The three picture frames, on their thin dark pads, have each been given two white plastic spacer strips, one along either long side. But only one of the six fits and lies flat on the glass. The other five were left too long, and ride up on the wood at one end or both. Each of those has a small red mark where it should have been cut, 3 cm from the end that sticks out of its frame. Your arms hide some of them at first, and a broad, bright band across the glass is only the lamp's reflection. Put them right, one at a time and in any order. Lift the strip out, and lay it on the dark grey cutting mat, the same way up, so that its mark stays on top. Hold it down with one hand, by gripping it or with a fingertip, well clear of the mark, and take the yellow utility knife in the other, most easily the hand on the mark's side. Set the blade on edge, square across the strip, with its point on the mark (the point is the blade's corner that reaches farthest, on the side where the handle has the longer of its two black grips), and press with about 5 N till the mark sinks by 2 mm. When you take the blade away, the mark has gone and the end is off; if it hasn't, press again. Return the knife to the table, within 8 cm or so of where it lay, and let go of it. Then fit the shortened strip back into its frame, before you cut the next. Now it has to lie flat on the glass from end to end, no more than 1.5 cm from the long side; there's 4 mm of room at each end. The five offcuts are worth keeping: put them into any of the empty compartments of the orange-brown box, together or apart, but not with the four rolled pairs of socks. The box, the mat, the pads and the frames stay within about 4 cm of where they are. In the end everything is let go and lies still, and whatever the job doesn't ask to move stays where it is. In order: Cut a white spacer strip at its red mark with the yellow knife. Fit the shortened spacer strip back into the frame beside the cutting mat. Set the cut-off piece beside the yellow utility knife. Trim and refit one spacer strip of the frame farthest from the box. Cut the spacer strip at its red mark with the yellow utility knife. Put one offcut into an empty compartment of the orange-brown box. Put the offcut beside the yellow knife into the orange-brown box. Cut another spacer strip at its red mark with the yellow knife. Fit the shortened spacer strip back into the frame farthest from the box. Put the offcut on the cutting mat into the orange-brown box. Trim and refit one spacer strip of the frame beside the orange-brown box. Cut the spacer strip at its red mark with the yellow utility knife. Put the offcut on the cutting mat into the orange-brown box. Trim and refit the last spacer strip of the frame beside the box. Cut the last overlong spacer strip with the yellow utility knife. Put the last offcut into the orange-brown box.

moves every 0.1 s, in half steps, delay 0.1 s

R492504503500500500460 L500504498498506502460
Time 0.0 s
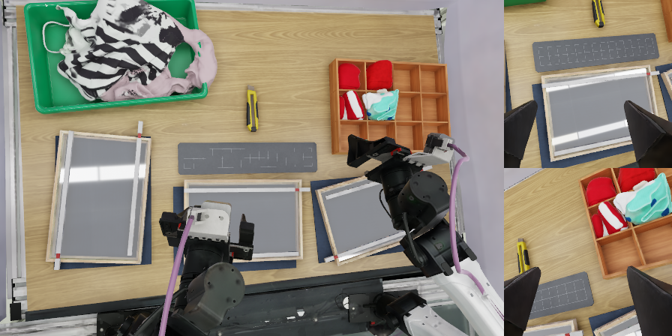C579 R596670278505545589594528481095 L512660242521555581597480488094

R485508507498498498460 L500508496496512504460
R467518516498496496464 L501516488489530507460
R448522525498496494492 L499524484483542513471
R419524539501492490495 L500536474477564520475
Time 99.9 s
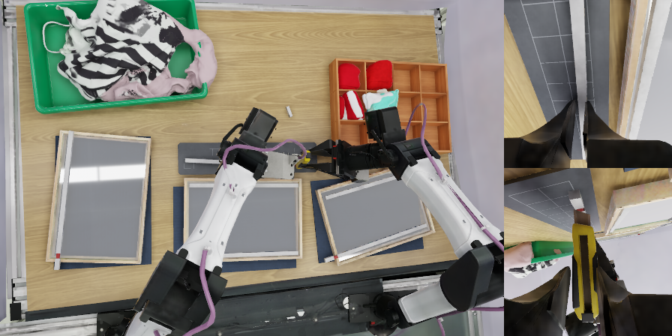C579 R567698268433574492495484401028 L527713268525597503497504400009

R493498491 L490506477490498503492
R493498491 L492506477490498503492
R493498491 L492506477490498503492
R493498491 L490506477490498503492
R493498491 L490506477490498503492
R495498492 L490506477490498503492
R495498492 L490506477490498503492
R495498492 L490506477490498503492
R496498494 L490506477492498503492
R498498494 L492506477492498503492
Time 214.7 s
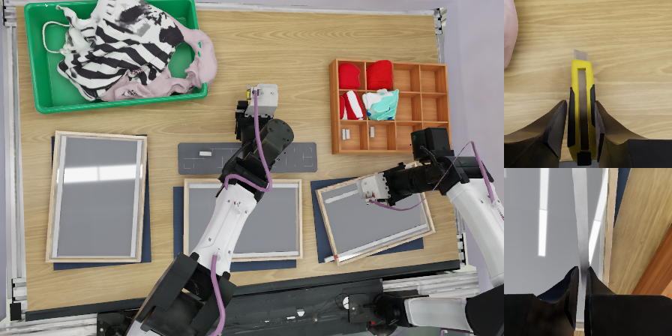C579 R617707254468594488471502596009 L536702303505550587600493499028

R510478505506504502492 L504530536517496509490
R510478505506506502492 L500526526516496505490
R510478503506506500492 L499514518514496503490
R510478503504506500492 L497508514514494501490
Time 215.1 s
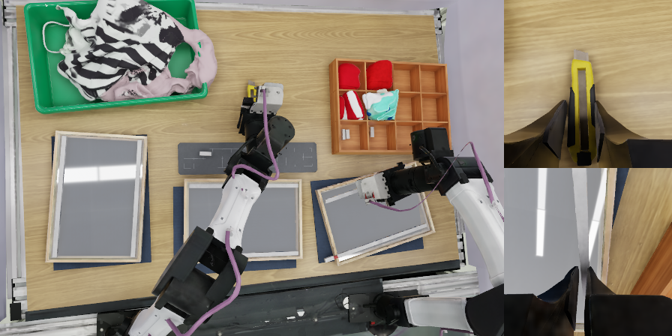C579 R617707255468594488470501595009 L538710307503547588600499497028

R510478501504506500492 L495504510510494501490
R506480500 L494502506510494501490
R502484498 L494500504508496503490
R500492496 L492498501506496502490
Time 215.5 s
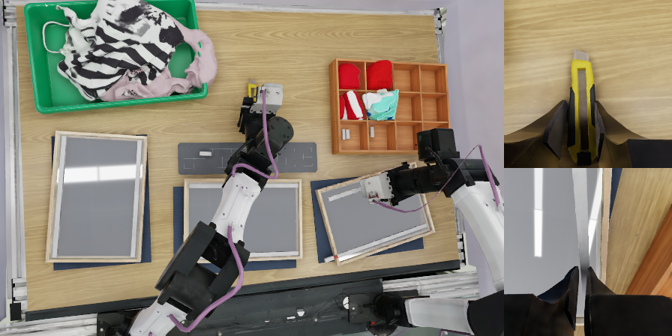C579 R619705256467594492472499596009 L538712308503545589600498497028

R500496496 L492502499506496504515
L490504497504496504515
L490504499504496504514
L490508495502496504500
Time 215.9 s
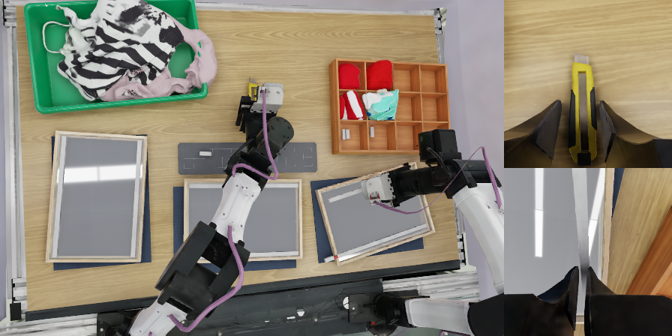C579 R619704255467594491472500596009 L538710309503543590600497498041

R500500504 L492512493
R500500504 L495514492
L496512494
L496510496
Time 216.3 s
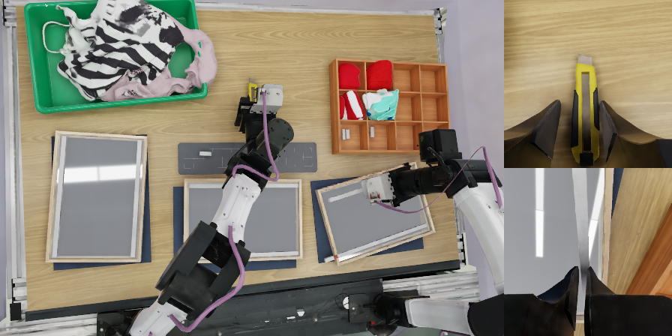C579 R619704255467594491472500596009 L537710309501541591600499499041

L498506498
L498498500
L500490500
L500472500
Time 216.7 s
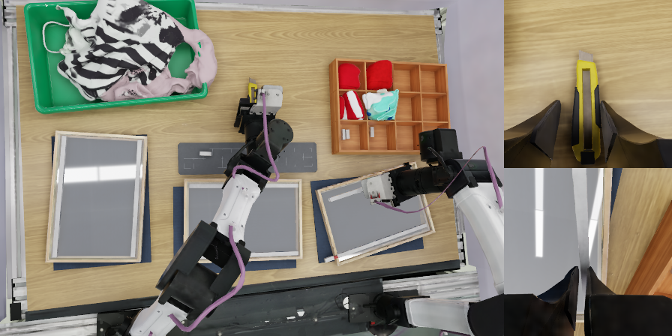C579 R619704255467594491473499596009 L537711308501542591600500499041

L500456500
L490432495500498500500
L484406495
L461390485502490498500
L439380478504484496500
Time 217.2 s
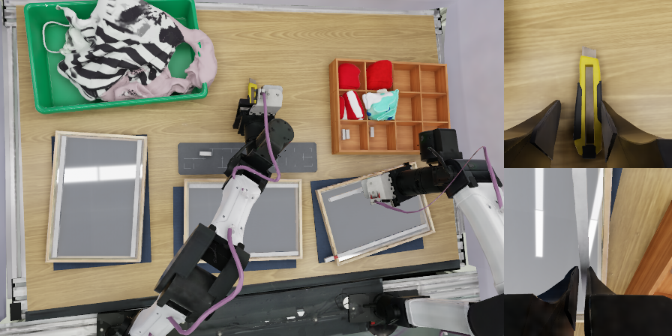C579 R619704255467594491473499596009 L536710307500544590600501499041

L406394462504476496506
L377416450504470496506
L354436442502462496505
L346444439502460496500
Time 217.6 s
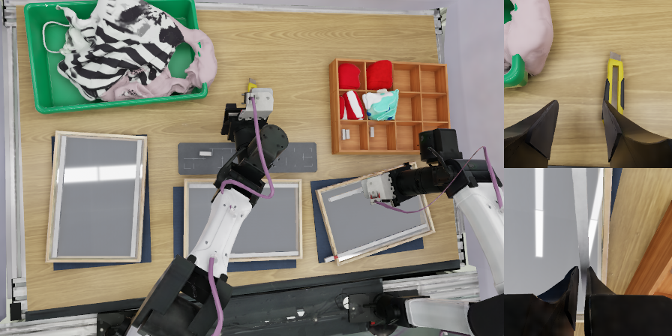C579 R619704255467594491473499596009 L525698301492543590600502508047

L350442440504458494500
L350440438506458494500
L350442438507458492500
L350446436506458494500
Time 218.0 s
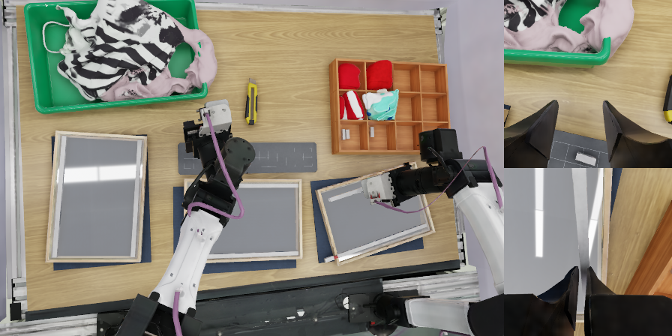C579 R619704255467594491473499596009 L502694291475544586596503526047

L350450434504460494500
L352456432504462496500
L358462430502466496500
L366466433502470496500
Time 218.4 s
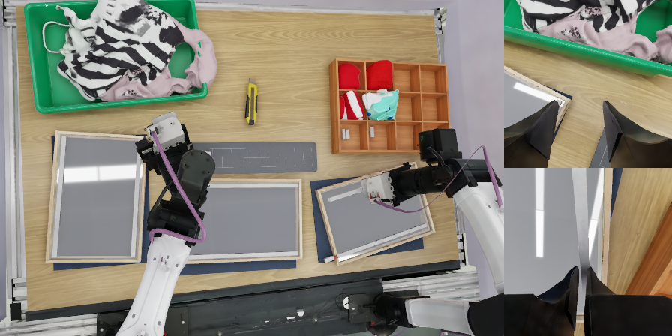C579 R619704255467594491473500596009 L479688282459542581589502545047

L388480442502478496500
L409492450500486496500
L442506464
L465508480
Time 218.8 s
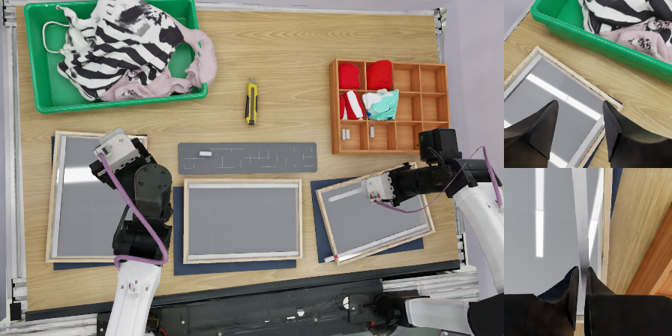C579 R619704255467594491473500596009 L460687273447542574582502557047

L486502493504504496500
L498494502508506497500
L502486506508504497500
L502482506508504497500
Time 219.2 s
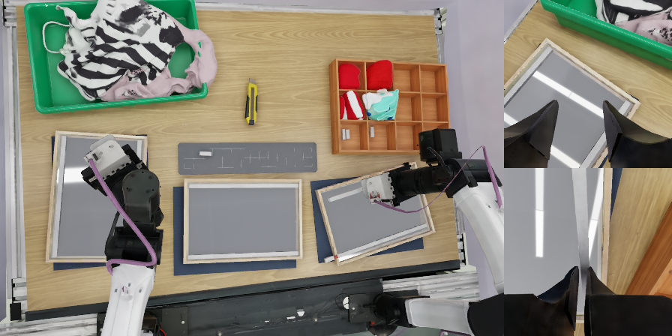C579 R619704255467594491473500596009 L457690270448544573582503557047

L500482506508502497500
L500482504506502496500
L500484504506502498500
L500484502
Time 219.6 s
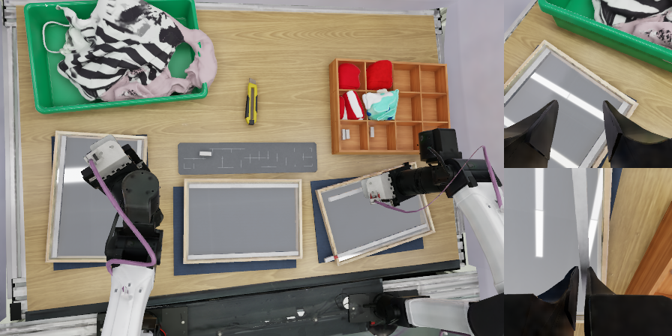C579 R619704255467594491473499596009 L458690271448543574582502557047

L500486502
L500490500
L498496500
hold
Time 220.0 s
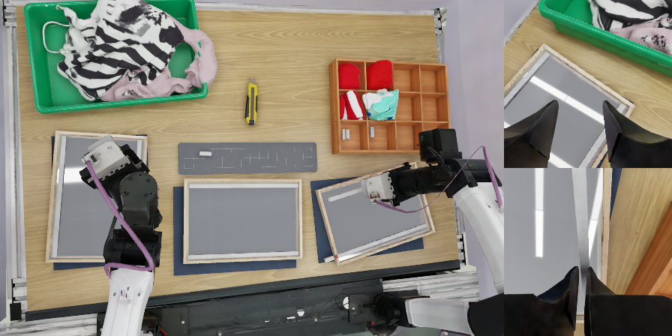C579 R619704255467594491473499596009 L458688271449542575583500556047

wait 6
R498506500
R498512500
R498512500
R498518498
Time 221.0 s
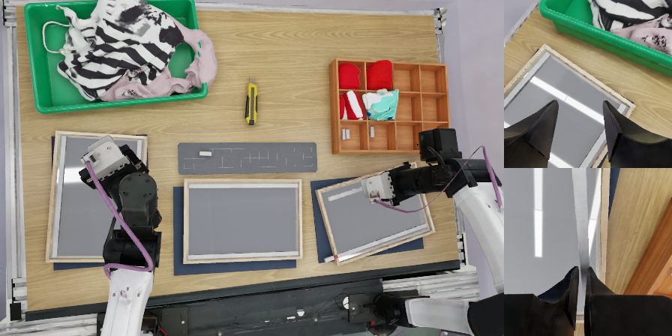C579 R619704256467594492473499596009 L457688271449542575583500556047

R496522494
R497522492
R499522488
R499520490
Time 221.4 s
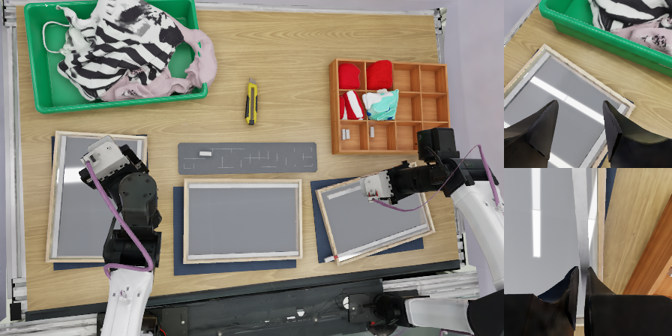C579 R619706257467594493473498596009 L457688271449542575583500556047

R499516490
R501514490
R507512490
R511510491
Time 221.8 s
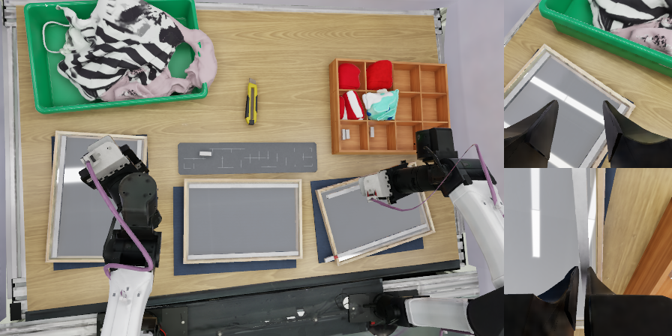C579 R619707257467594493473497596009 L457688271449542575583500556047

R515510491
R517508493
R517506493
R513504493
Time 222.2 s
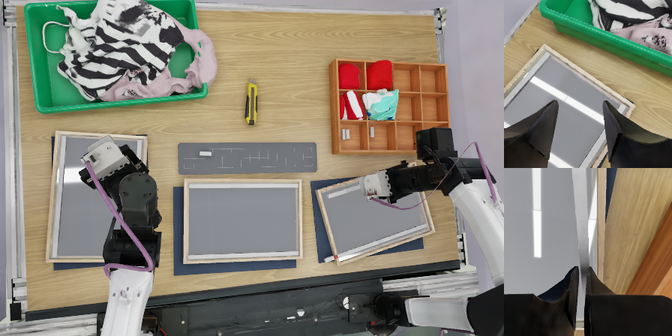C579 R620708257467594492473498596009 L457688271449542575583500556047

R507504492
R504506494500498498492
R504508494500498496492
R502510494500498494492
R502512494501498492492
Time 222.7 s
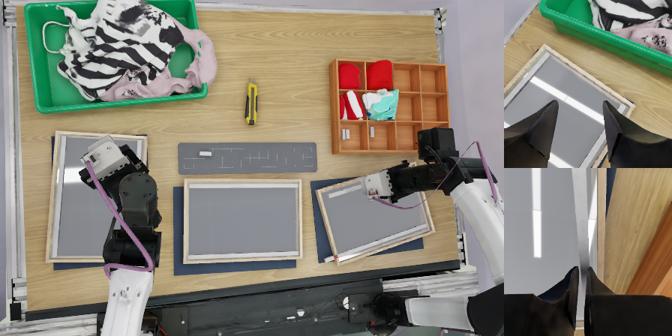C579 R620708257467594493473498596009 L457688271449542575583500556047

R502514494501498490492
R504514494501500488492
R502516496501500488492
R500514502501500488492
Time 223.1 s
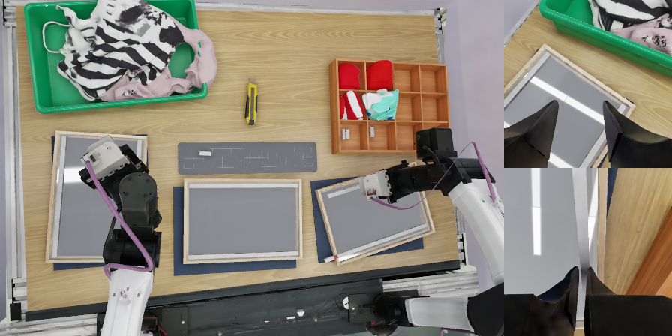C579 R620709257469595493473498596009 L457688271449542575583500556047

R496512506501500490492
R496512504501500490492
R496512502501500492492
R496512502500500494492
